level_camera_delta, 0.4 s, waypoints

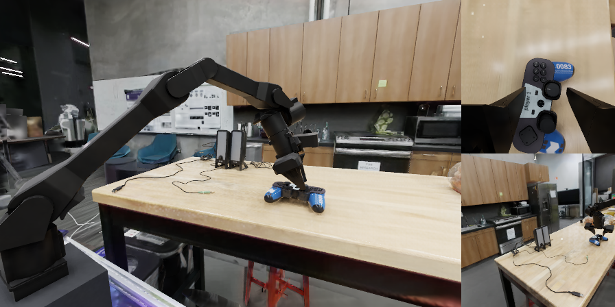R 186 180 550, 45 88 -14, -36 3 -93, 55. Camera 242, 0 18 98, 100 1 0

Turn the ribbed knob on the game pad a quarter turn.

R499501493497494501486
